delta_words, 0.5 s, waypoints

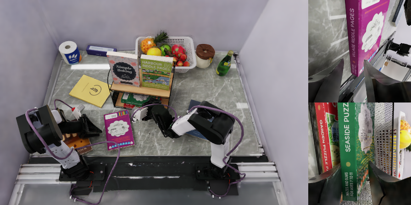R -5 900 525, -54 37 76, 10 -87 49, 42. L -264 932 374, 77 55 32, 54 -83 13, 37. Camera 969, 2 86 51, 100 -2 0

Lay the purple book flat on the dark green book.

R left 7 up 1 near 56 tipnear 7 ccw 2 tipright 1 open 1 L open 1
